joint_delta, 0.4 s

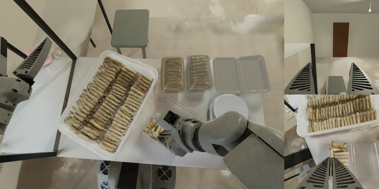R joints 23 -49 -122 -93 76 -48 36, 267 -145 135, 1 38 -92, 85 -50 -19, 7. L joints 67 0 0 -133 0 67 0, 468 232 426, 99 0 -11, 0 -100 0, 119. Base. Camera 240 -123 755, 29 10 -95, 8 -99 -8

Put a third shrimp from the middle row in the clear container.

R452501482557461562540498 L500500500500500500500501 B500500500
